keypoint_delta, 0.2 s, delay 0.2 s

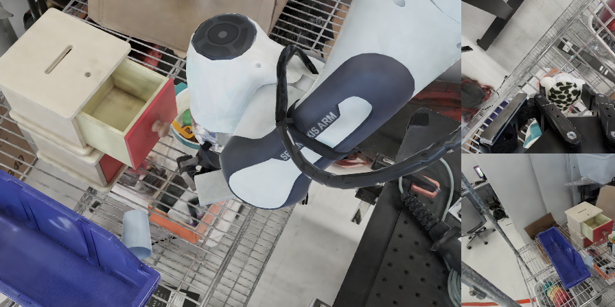R -7 806 411, 0 100 0, -96 0 -27, 53. Camera 864, 0 87 50, 100 0 0

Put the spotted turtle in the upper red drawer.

R471371508474498488558500492
